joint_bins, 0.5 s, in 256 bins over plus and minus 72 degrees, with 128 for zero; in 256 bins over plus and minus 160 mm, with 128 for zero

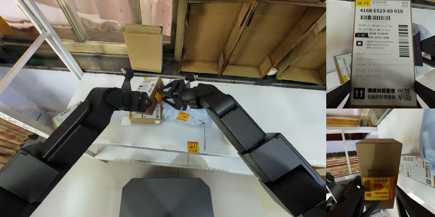R joints -18 15 34 -91 -98 -26 41, 539 24 198, 32 87 -38, -13 -35 -93, 48. L joints 14 -26 -34 106 50 21 -62, 512 101 184, 39 -49 -78, -32 -87 38, 71. Torso joints 14. Base. Camera 218 24 651, 50 0 -87, -1 -100 0

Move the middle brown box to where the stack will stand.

127 125 130 132 130 130 127 114 128 128 128 128 128 128 128 140 128 128 128 128
